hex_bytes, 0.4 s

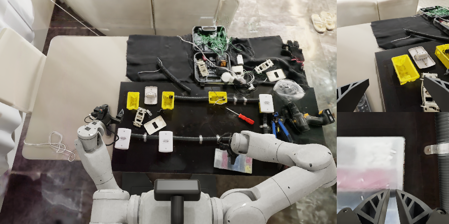R 353 1213 208, 0 100 -1, 18 1 98, 9. L -275 1065 411, 23 60 77, 96 -1 -28, 90. Camera 1248, 1 94 35, 100 -1 0

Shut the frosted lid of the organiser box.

7F48656379277EB8036F1800800800800800800000
